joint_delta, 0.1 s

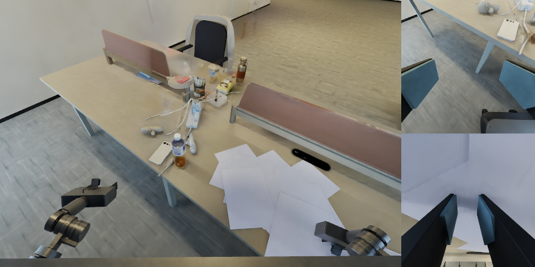R joints 93 -66 57 84 10 -66 60, 296 -509 19, 23 -12 -97, 46 89 0, 25. L joints -79 -91 106 -99 21 43 -25, 480 402 112, 74 1 -67, 2 -100 1, 82. Torso joints 119. Base. Camera 71 3 846, 70 -1 -71, -1 -100 1

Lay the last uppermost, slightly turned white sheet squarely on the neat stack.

R497500501506498498504501
